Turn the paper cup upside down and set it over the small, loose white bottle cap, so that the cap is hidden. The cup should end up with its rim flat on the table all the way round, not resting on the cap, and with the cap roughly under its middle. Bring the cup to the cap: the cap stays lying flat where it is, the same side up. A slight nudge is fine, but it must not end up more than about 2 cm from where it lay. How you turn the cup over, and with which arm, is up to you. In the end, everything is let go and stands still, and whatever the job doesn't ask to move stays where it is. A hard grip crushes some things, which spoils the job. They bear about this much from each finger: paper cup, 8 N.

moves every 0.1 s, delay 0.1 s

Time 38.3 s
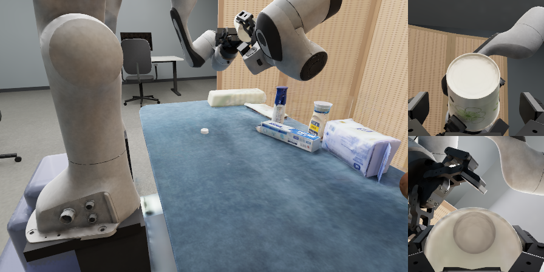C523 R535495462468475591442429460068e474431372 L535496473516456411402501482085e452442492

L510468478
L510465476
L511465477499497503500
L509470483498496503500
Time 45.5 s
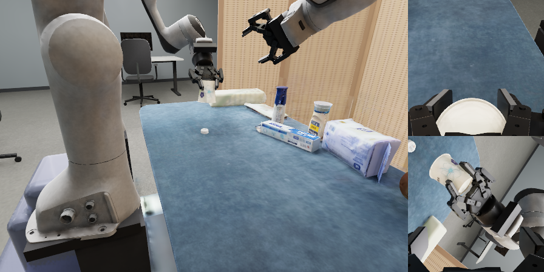C523 R539510446443543570440420501085e472430370 L508549476516556419402498479046e423429488

R500497501492500496500 L492519501508502501500
R500497501492500496500 L493517501508502501500
R500496501493500497500 L493516501508501501500
R500496502493501497500 L494515500507501501500
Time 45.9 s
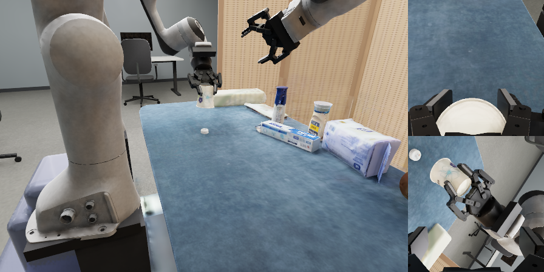C523 R538511446442547567439421504085e472430371 L507554477516561423402499479046e423429488

R500497502494501497500 L493514499506501501500
R500497502494501496500 L493514499506501502500
R500497502494500496500 L493514500506501502500
R501496502494501496500 L494512500505501502500
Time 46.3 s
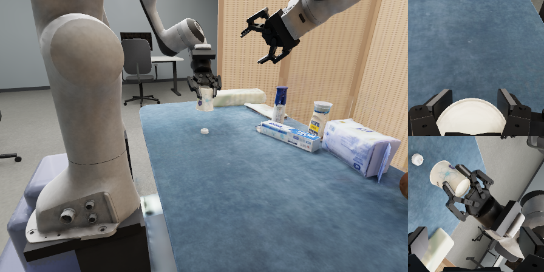C523 R538511446442550564439421506085e472430371 L506557477515565426402499479046e423429487

R501496502495501497500 L495509500504501501500
R502496501496502497500 L496507500503501501500
R501496500497502497500 L496505500
R501496500497502497500 L496505500
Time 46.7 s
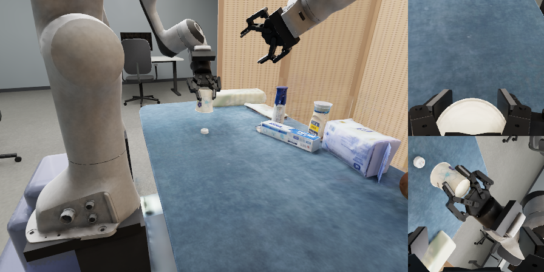C523 R538511447442552563438422508085e471430371 L506558477515566427402500479046e423429487

R500495500498501497500 L496505500
R499495500 L496504499
R499497500 L497503499
L498501500
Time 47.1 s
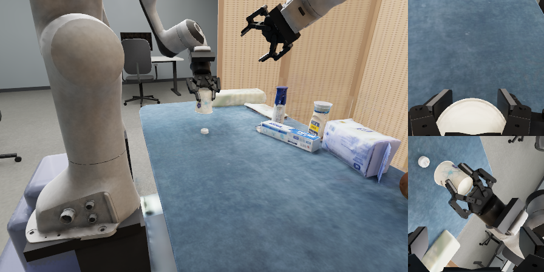C523 R539509447444554563436423510085e470429371 L505559476514568428402499481046e423429487

R499503499
R499504499
R499503499
R499502499
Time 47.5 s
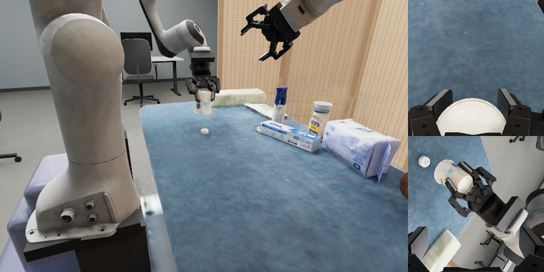C523 R538510447444555563437423510085e470429370 L505559476514568428402499481046e423429487

hold
hold
hold
hold
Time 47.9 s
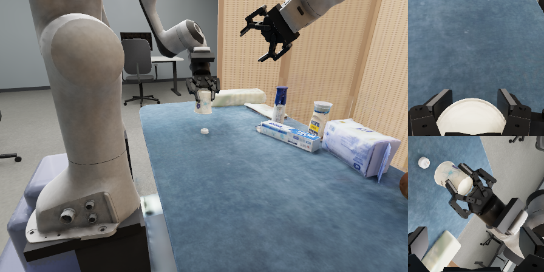C523 R538510447444554563437423510085e470429370 L505559477514568428402499480046e423429487

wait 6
L502514496500500499500
L504527493500500497500
L505538492501500496500
L507545493501499496500
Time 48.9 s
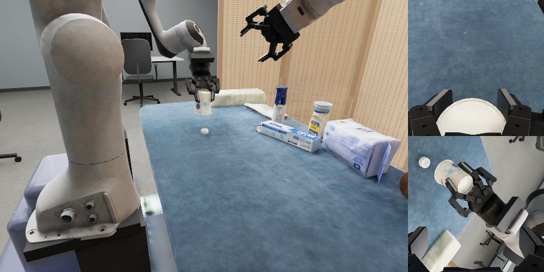C523 R538510447444554563436423510085e470429370 L505561475515568428402501481046e425429487

L508547495501499497500
L508538496
L509533498
L512527500
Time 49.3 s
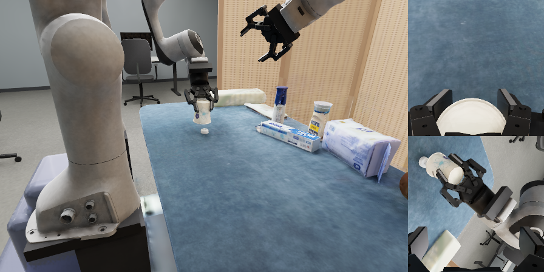C523 R538510447444554563436423510085e470429370 L503570474515568428402501481046e432431486

L513525500
L513524500
L513524500
L512521500
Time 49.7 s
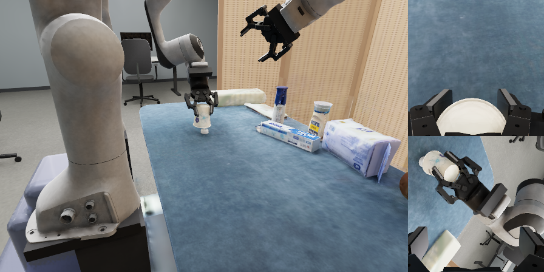C523 R538510447444554563436423510085e470429370 L504574474515568428402502481046e436432486

L512521500
L512521500
L512522500
L511520500
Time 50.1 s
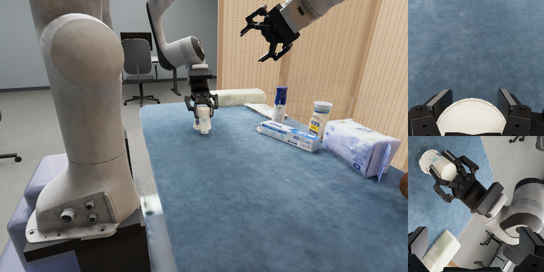C523 R538510447444554563436423510085e470429370 L504576474515568428402501481046e438434485

L511518500
L511515500
L511513500
L511513500500499497500
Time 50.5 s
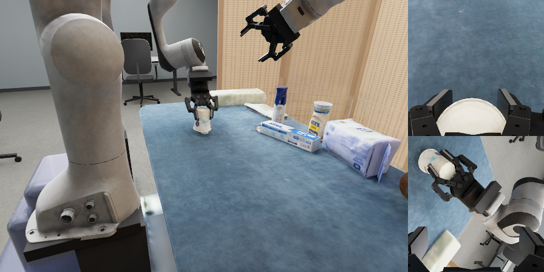C523 R538510447444554563436423510085e470429370 L504577474515568428402502481046e441435485

L509512501
L506510502
L504506503
L502501503
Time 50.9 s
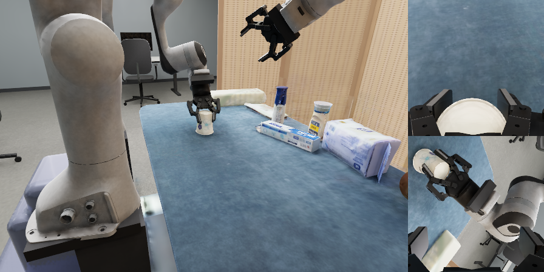C523 R538510447444554563436423510085e470429370 L506581474516568429402503481046e444436485

L501497501
L500495499
L499496498
L499496498
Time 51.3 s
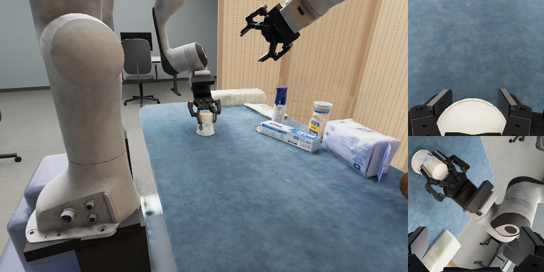C523 R538510447444554563436423510085e470429370 L507581474517568428402504481046e445437485

L499496498
L499496498
L499496498
L499496498
L499496499
L499497499
L498498499
L497499500
L497499500
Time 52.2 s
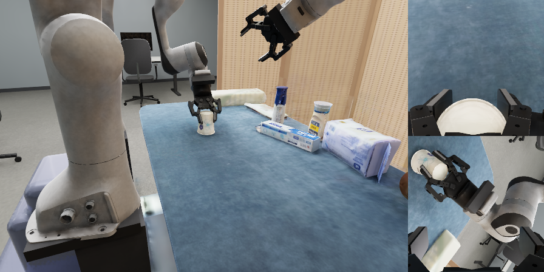C523 R538510447444554563436423510085e470429370 L507580474517568428402504481046e444436485

L497500500
hold
hold
hold
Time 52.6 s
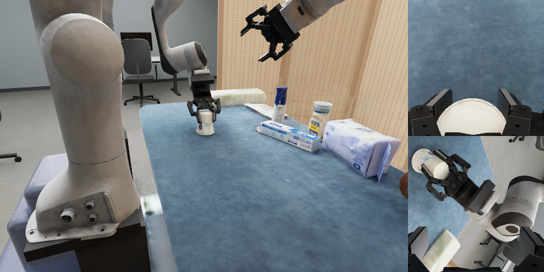C523 R538510447444554563436423510085e470429370 L507580474517567428402504481046e444436485

hold
hold
L501500501500500500539
L501500501500500500539
L501500501500500500537
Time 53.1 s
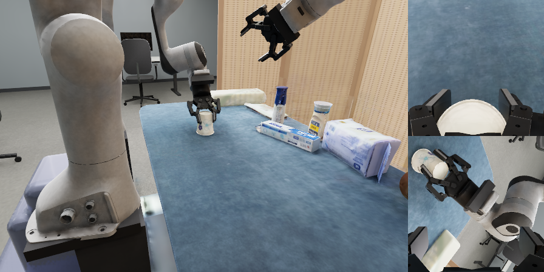C523 R538510447444554563436423510085e470429370 L507580474517567428402504480060e444436485

L501500501500500500525
L501500500500500500514
hold
hold
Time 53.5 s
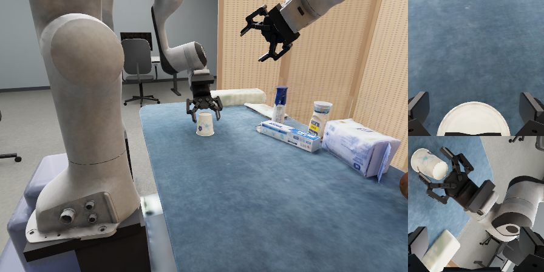C523 R538510447444554563436423510085e470429370 L507580474517567428402504480085e443436486

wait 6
L500489504
L499478508
L496460516
L491446522
L488437524
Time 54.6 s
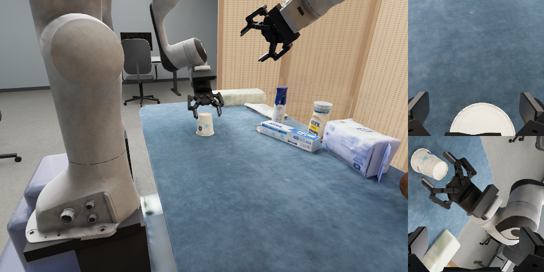C523 R538510447444554563436423510085e470429370 L508573477518567428402505480085e437433486

L485435522
L485454513
L485475505
L486494499501502503500
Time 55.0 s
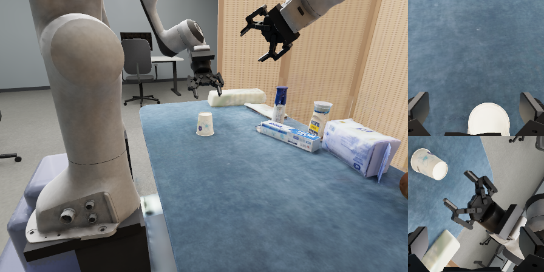C523 R538510447444554563436423510085e470429370 L508555483521566428403507478085e423429488

L486505497501502504500
L488508499501502505500
L492505500501502504500
L496502501
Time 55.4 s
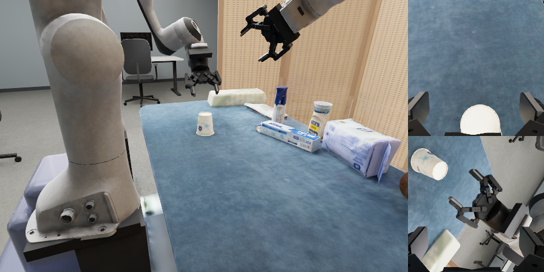C523 R538510447444554563436423510085e470429370 L505556483518567428402504480085e420428488

L500501501
hold
L502499500
L502499500
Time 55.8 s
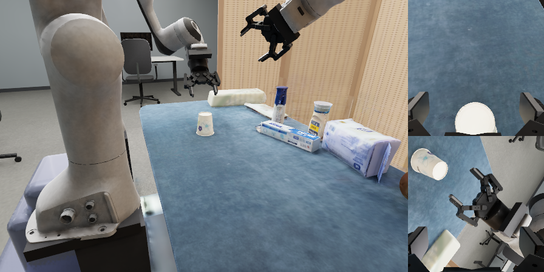C523 R538510447444554563436423510085e470429370 L504556483517568428402503480085e420428488

L502499501
L502499501
L502500501
hold
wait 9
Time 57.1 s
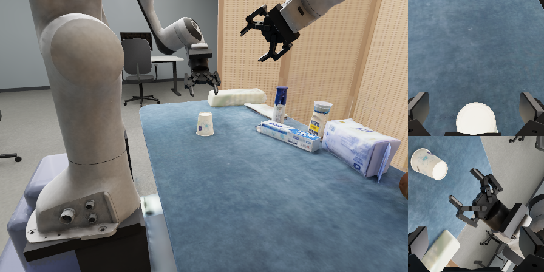C523 R538510447444554563436423510085e470429370 L504556483517568428402503480085e421428488

hold
hold
hold
hold
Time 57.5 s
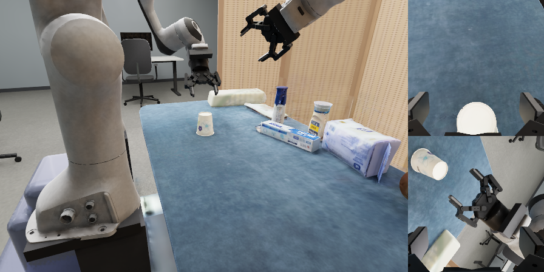C523 R538510447444554563436423510085e470429370 L505556483516568428402503480085e421428488

done
